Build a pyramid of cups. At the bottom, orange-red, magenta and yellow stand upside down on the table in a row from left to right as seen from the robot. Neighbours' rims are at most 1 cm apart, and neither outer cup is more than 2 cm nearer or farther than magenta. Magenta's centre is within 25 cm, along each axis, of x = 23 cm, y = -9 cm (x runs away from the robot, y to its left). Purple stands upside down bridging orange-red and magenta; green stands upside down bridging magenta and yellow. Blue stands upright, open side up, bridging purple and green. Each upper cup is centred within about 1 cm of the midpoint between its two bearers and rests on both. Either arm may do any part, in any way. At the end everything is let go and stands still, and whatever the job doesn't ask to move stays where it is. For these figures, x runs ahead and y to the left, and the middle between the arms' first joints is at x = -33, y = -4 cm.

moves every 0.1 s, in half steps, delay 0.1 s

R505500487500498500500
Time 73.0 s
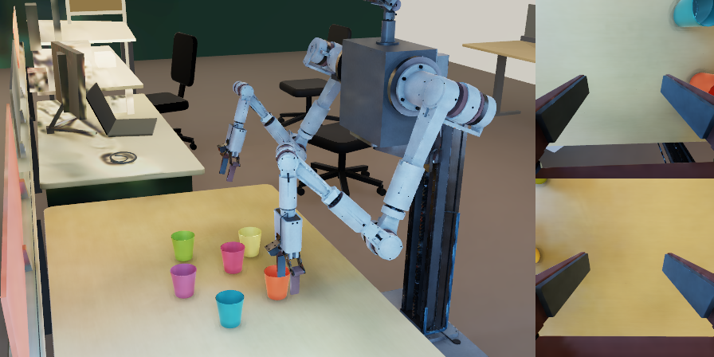C520 R465694786475596489465502594079e531682827 L515694593501600501466499594078e577671609

R503496474499496502500 L494494498
R510496442497490501495 L494494498
R520496414498484499495 L496496501
R526496392496480499493
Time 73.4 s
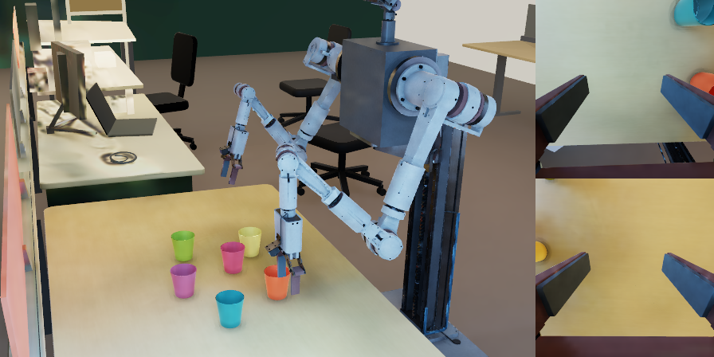C520 R468695778476596488460502591076e531683823 L515694593501600501466499594078e577671609

R530496375496476501500
R533500372496476501494
R533502372496476501495
R533504372496476501493
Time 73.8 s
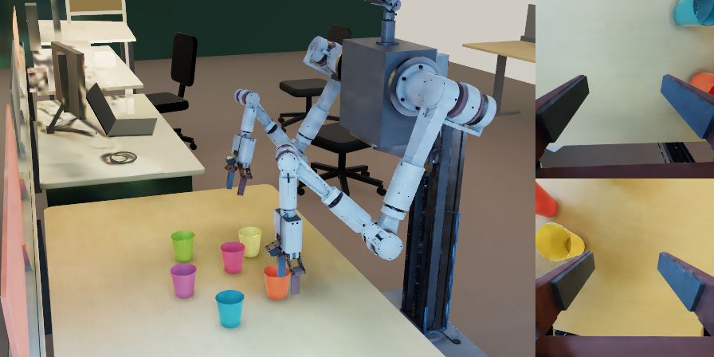C520 R475696752480596482445504583069e530683809 L515694593501600501466499594078e577671609

R534506370496476501495e493492438
R533508372496478499494e493490438
R533510374496478499500
R533510372496476501494
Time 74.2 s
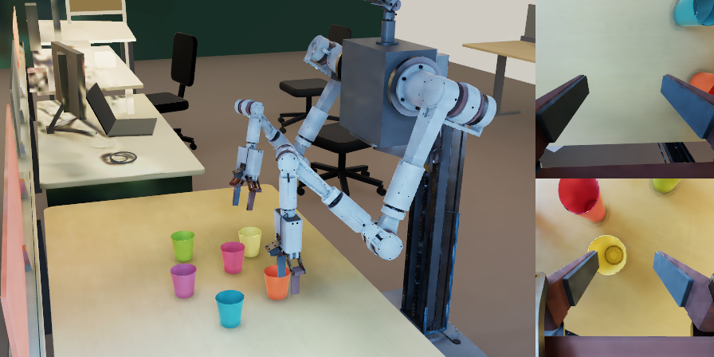C520 R483699725485596476431507572062e530682796 L515694593501600501466499594078e577671609

R535512372496476499495
R535512374496478499493
R535512374496478501495
R534512376498476499494
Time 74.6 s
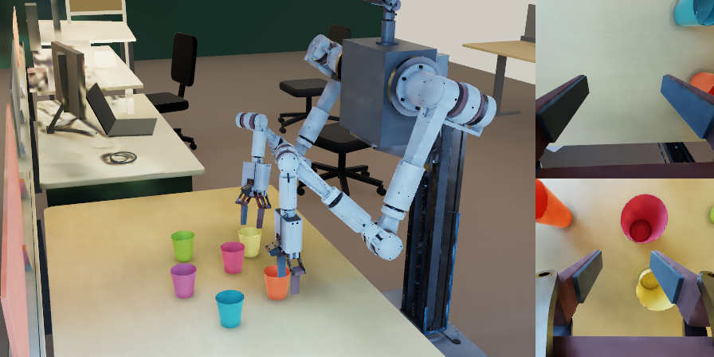C520 R491702698491595471420510559054e531678782 L515694593501600501466499594078e577671609

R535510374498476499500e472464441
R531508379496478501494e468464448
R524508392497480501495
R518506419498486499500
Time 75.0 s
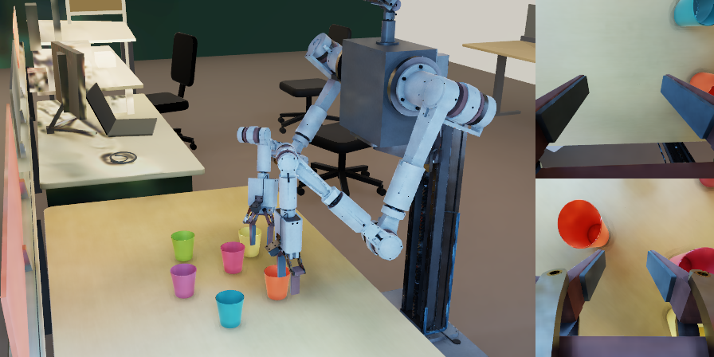C520 R499706673497595469411512545047e528672770 L515694593501600501466499594078e577671609

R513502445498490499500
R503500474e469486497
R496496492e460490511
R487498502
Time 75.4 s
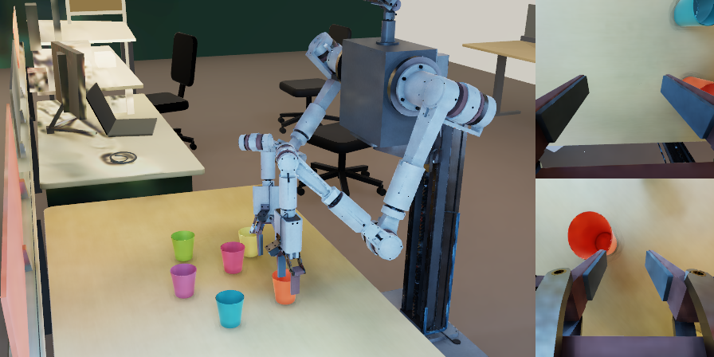C520 R503706662500595468408513538046e525667764 L515694593501600501466499594078e577671609

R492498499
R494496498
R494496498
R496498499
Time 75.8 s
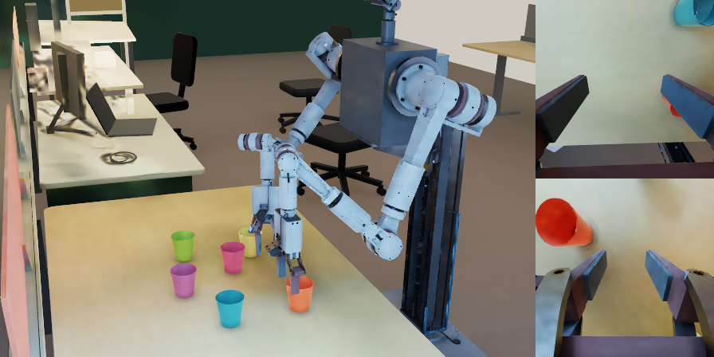C520 R503706662500595468408513538046e524667764 L515694593501600501466499594078e577671609

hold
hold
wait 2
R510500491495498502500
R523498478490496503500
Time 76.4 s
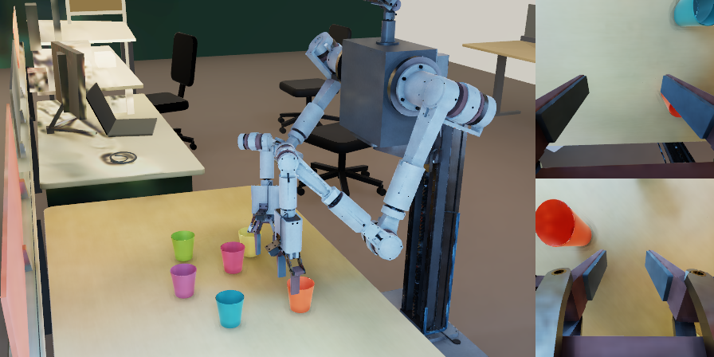C520 R502706661499594467408512538046e524667765 L515694593501600501466499594078e577671609

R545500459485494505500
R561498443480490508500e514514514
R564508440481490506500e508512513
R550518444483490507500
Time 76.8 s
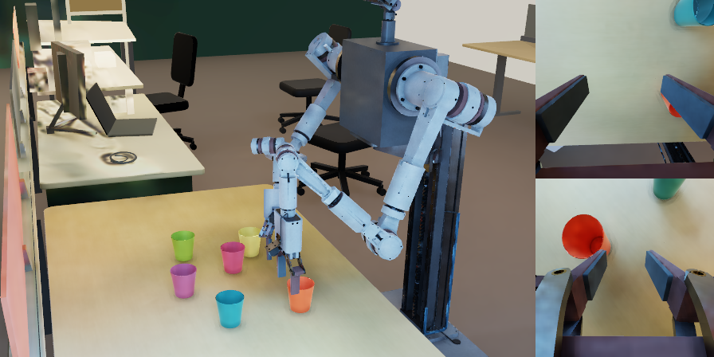C520 R512705652497589455406513531046e527670766 L515694593501600501466499594078e577671609

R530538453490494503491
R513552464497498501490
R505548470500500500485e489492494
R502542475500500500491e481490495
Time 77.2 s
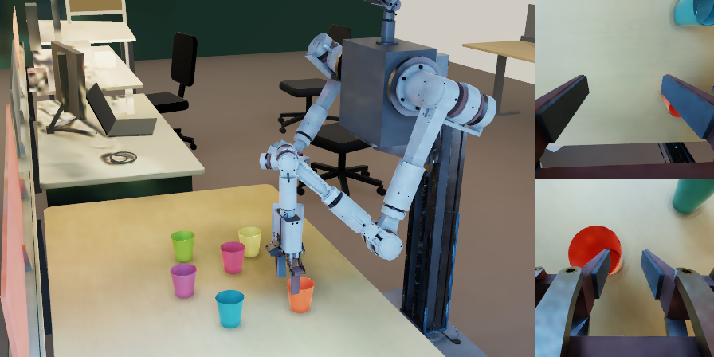C520 R516714643497586449405513528035e530671766 L515694593501600501466499594078e577671609

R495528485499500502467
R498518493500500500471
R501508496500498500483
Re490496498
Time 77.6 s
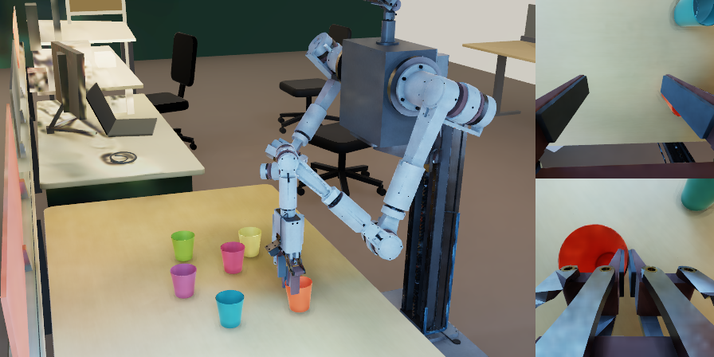C520 R516719639496586449405513528004e528670766 L515694593501600501466499594078e577671609

Re490496498
hold
hold
hold
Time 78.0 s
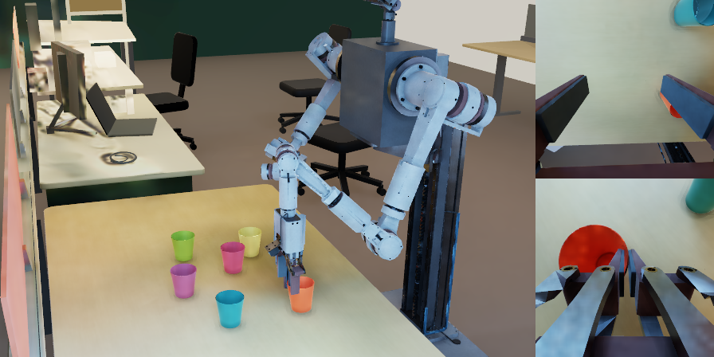C520 R517719639497586448404513527004e527669765 L515694593501600501466499594078e577671609

R500488500
R500476500
R494450506495504496496 L493490512505502504500
R486430516490506492496e466500524 L489480524512506507500
R467422537476512485496e464522570 L474458554524512515500
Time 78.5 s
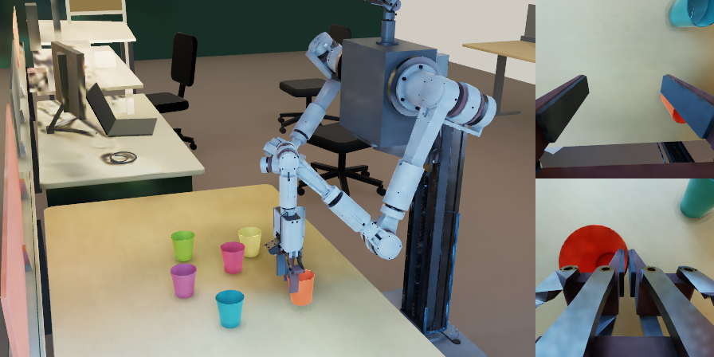C520 R517711640498585447405516528004e526670768 L515693595499600504467496594078e575671611

R451422554465518479496 L461442579534516523500
R439438576458522470496 L450450599544518531500
R434442583452524468496 L444462609552522534500
R427462591453528466496 L445478616554522534500e488506570
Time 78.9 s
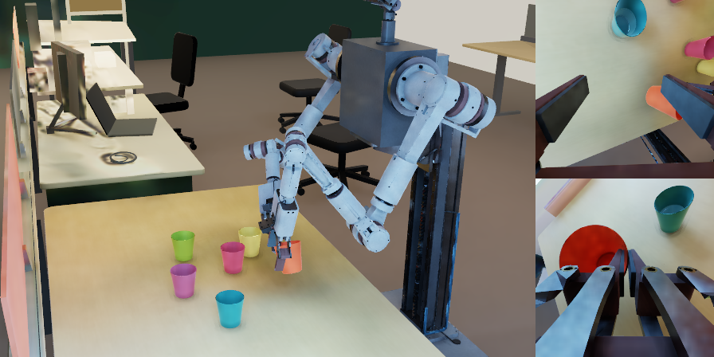C520 R507694651504566425414541532004e524678788 L506683613484593533483465592078e570669619

R432470588451526465496 L446490614552522532500
R437482586451524465496 L449496613550522531500
R434496589453526464496 L449498613550522531500
R434504589453526464496 L450498616552524532500e525516526
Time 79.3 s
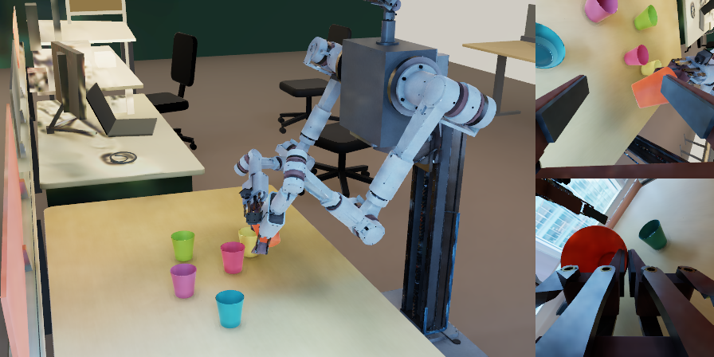C520 R493686668501532405435572524004e539686813 L493680638472567569512431572078e569671632

R435508587452526463496e608510526 L450498614552524532500e524516511
R435508587452526463496e608506490 L454504611551524529500
R433506584452526463496 L452500608551522529500
R442504573457522467496 L457496597546520525500e485490495
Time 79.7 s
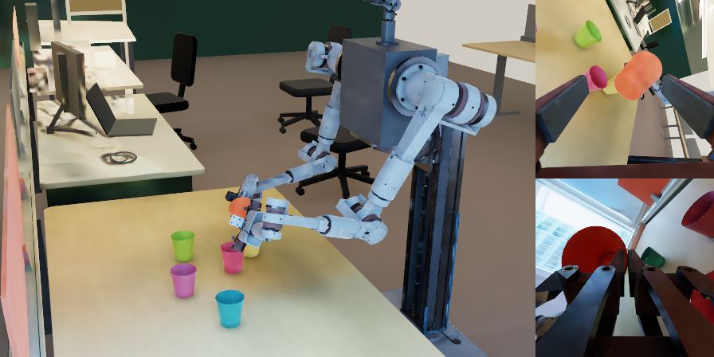C520 R478686687485497401458591503004e559688819 L482679662475527593541416536078e571673637

R450504563461520471496 L463496580537516522500e478486477
R466502541475514480496 L480504548521510512500
R481500523485508488496 L489500526512506507500
R495498509493502495496 L494498511505504504500
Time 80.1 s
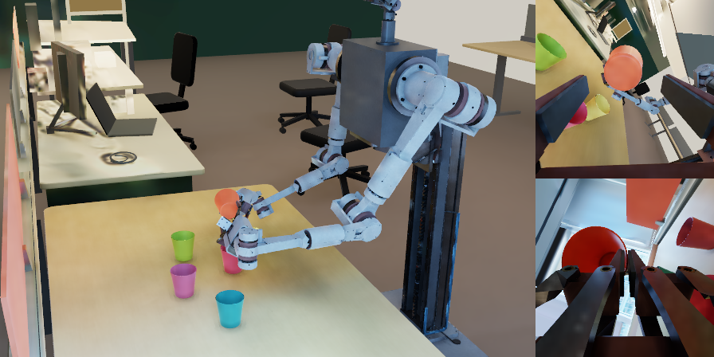C520 R469687698471478407474595485004e568687813 L476679677483502598555417511078e568670636

R499500502 Le502502488
Le506504489
hold
hold
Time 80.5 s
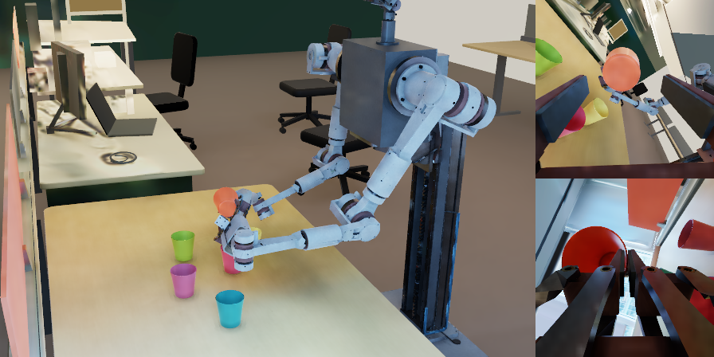C520 R468687699470477407475596484004e569687812 L475678678483500599556418509078e567670634

hold
L497502509
L495502519500502500500
L493502538500504500500
L487502553500506500500e493496495
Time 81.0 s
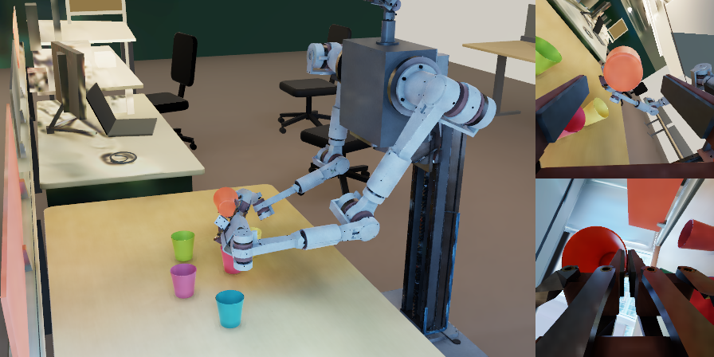C520 R468687699470477407475596484004e569687812 L474679680484500599556418509078e566669635

L490500552e499500491
L498502542
L496502528
L498500518
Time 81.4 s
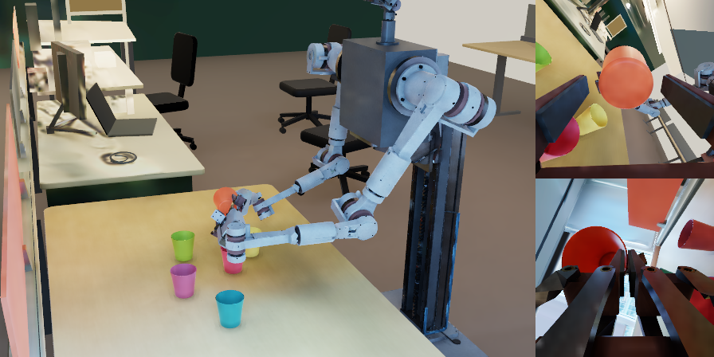C520 R468687699470477407475596484004e569687812 L472679690486500599556418508078e566669635

L499500508500500500473e510506478
L501500504500500500473e512508468
L504506499500500500481
L503502499500500500491
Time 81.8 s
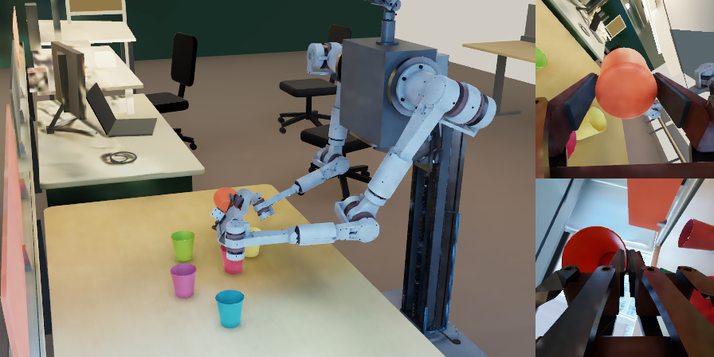C520 R469687699471477407475596484004e569687812 L472678692486500599557418508061e567670633

R498498499500500500528 L500500500500500500491
R498500499500500500528 L500500500500500500491
R502502507500500500522 L500500494
R504502512500500500505 L502500488e505500470
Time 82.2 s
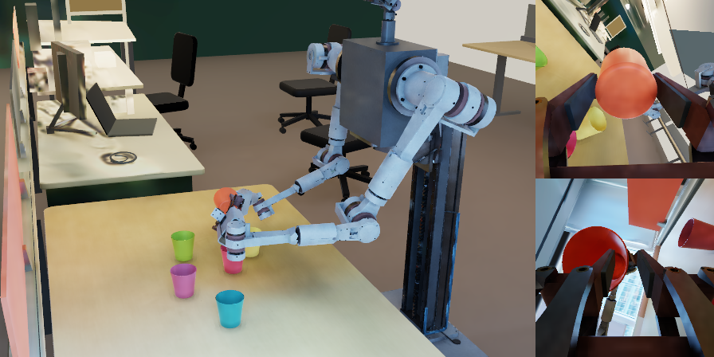C520 R469687699471476407475595484028e569687813 L472679692486500599557418508061e567670632

R508508526506498502500 L510502472492500499490e514506456
R512512536514496503500 L517506457484500496490
R509512527530490506500 L527504461470500495490
R506510513541486510500 L537506467455500494490
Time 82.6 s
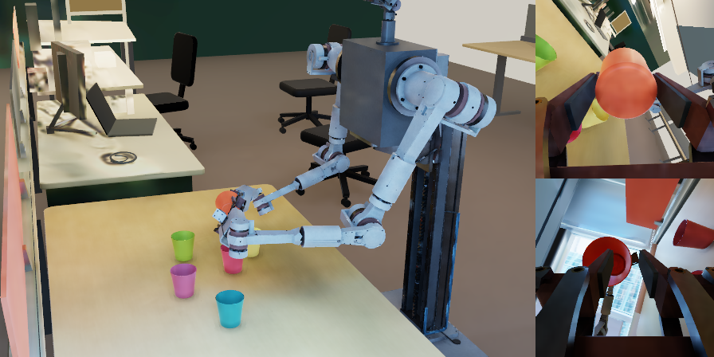C520 R471688704474483405474596490030e568687820 L474679685486509599555418515061e570671625

R501506503551482516505 L546512472445500493490
R501510496557478518505 L550518473439500493490
R494512498561476520505e363474561 L553526472434500493490
R492514497561478520500e361470526 L552532474435500491490
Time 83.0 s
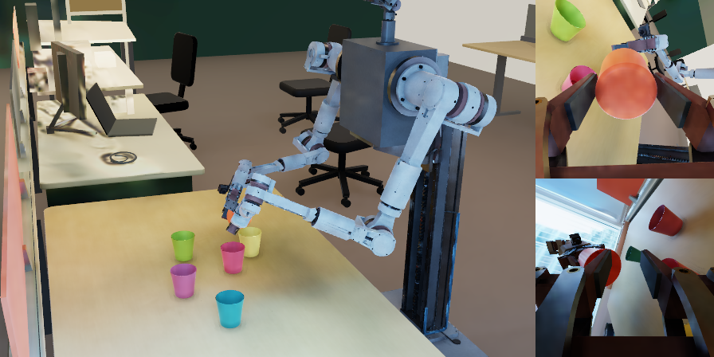C520 R472693705490526404463588528035e545683837 L485684678488556582548431554061e574672617

R491514497558480521500 L549542475435500491490
R492516493559478519500 L552544474435502491490
R490518492559478519505 L552552474437502492490
R490518492559478519505 L550560473435500491490
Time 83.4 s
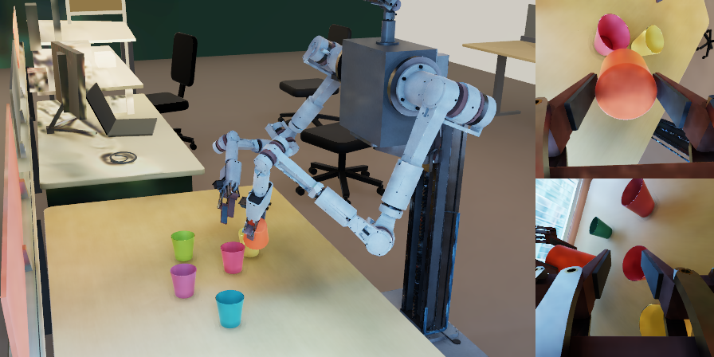C520 R471697705498561421448567553037e520677835 L495693672493586551544456579061e572670613

R493520491558478517505 L547564476439500491490
R494518487557476518500 L546564478443502492490
R496516488553478517500e425448384 L535562485458502493490
R494512487548482515500e448452385 L524558492472502496490
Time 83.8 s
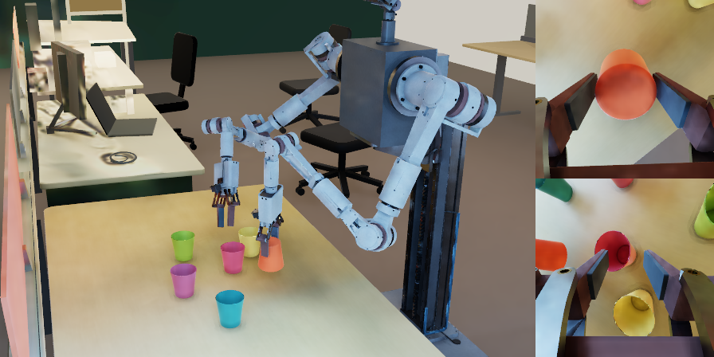C520 R470703704499589455432532565042e498666817 L505706666499600510542492590061e568669614

R498510487533486510500 L515550495484500496490e518520528
R499506491521492506500 L506542500e524524528
R499504497511496504500 L503532503
R497500497 L502522501
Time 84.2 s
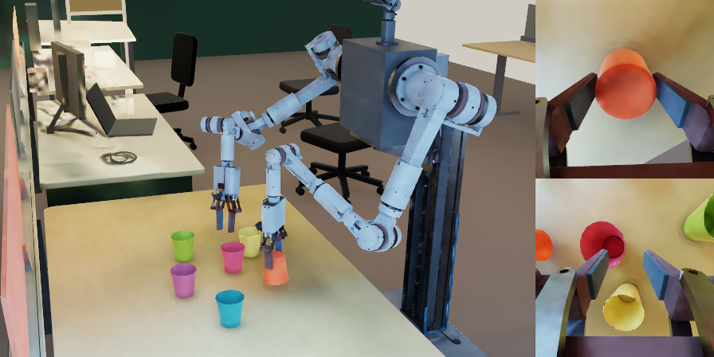C520 R470706703496597477425512565042e491660801 L508716665501600499542500591061e570671619

Re511508493 L502510501
Re511508493 L502504501e509508512
Le509508512
hold
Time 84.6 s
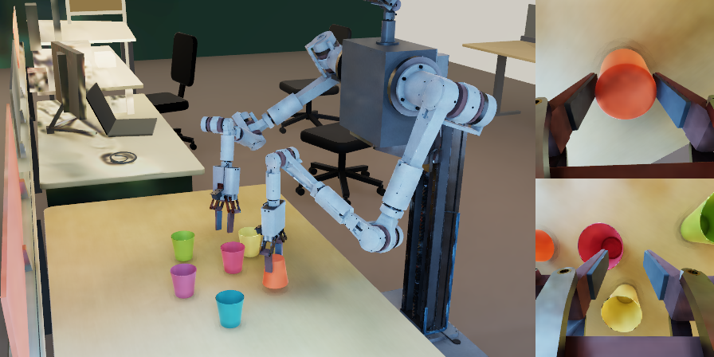C520 R470705703495597476424512564042e492660800 L507718665501600499542500591061e572672620

hold
hold
R501504496 L500504500
R502508494 L499508502
R503520491 L497514503501500503490
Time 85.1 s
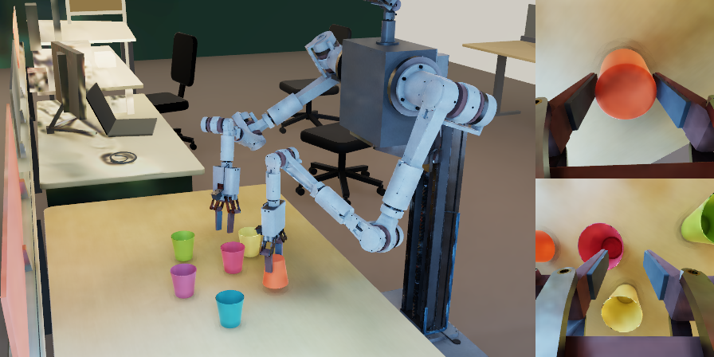C520 R469706702495597477424512564042e492660800 L507718665501600499542500591061e572673620

R502530488 L497520503e520514516
R502536490501500498494 L499518502e518516521
R499540491501500498494e525520490 L501514504
R501534492500500500487e524520492 L499510502
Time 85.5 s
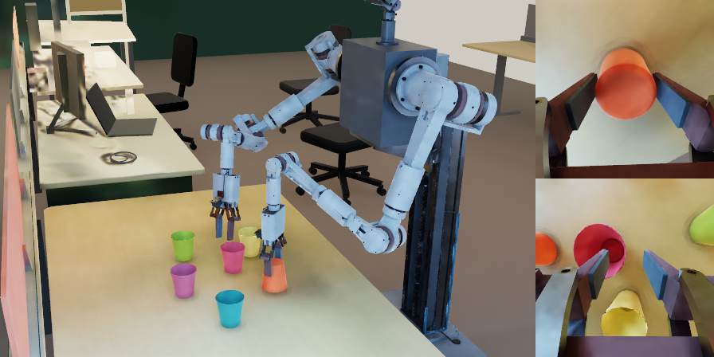C520 R469712700496597477424512564039e494662799 L507722666500600500542500591061e574675622

R505530491500500500491 L500506500
R499520496500500500467 L500502500502502501518
R501512498500500500472 L500500500502502501518e510508514
R500506500500500500484 L500500500500500500515e507506517
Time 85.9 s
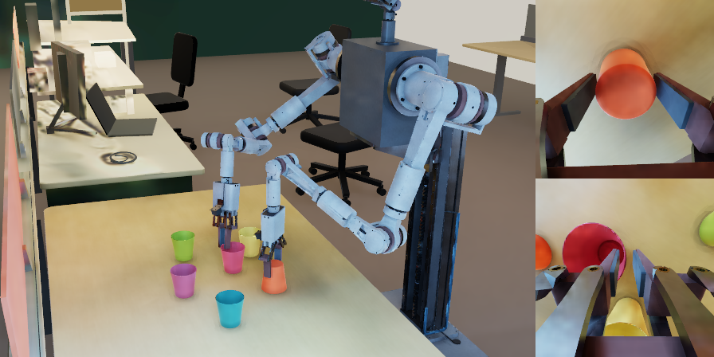C520 R469717699496597477425512565009e497664798 L507723666499600500543500590068e575675623

hold
hold
hold
hold
